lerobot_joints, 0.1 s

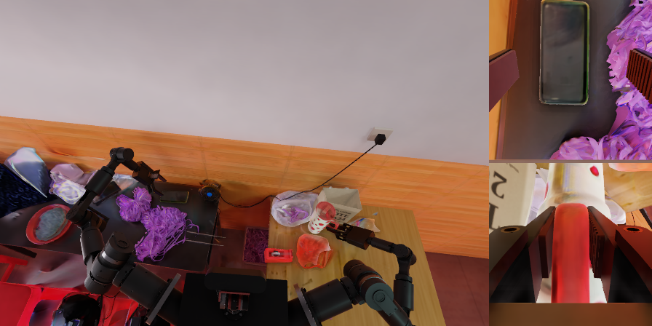R joints -139 73 148 -113 109 74 113, 382 -477 138, 49 58 -65, -75 66 1, 21. L joints 48 44 -68 -59 -88 84 73, 549 469 136, 1 -42 -91, -100 -3 0, 83. Camera -146 -12 1464, 57 1 -82, 6 -100 3
{"right_j1.pos": -139.1, "right_j2.pos": 73.1, "right_j3.pos": 147.7, "right_j4.pos": -113.3, "right_j5.pos": 109.1, "right_j6.pos": 74.5, "right_j7.pos": 112.6, "right_grip.pos": 24, "left_j1.pos": 47.9, "left_j2.pos": 44.0, "left_j3.pos": -68.5, "left_j4.pos": -59.4, "left_j5.pos": -88.1, "left_j6.pos": 84.1, "left_j7.pos": 72.7, "left_grip.pos": 97}

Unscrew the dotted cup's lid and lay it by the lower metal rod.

{"right_j1.pos": -139.6, "right_j2.pos": 73.4, "right_j3.pos": 149.0, "right_j4.pos": -114.2, "right_j5.pos": 110.0, "right_j6.pos": 74.6, "right_j7.pos": 112.7, "right_grip.pos": 10, "left_j1.pos": 47.4, "left_j2.pos": 44.1, "left_j3.pos": -68.3, "left_j4.pos": -59.2, "left_j5.pos": -88.0, "left_j6.pos": 84.3, "left_j7.pos": 72.4, "left_grip.pos": 100}
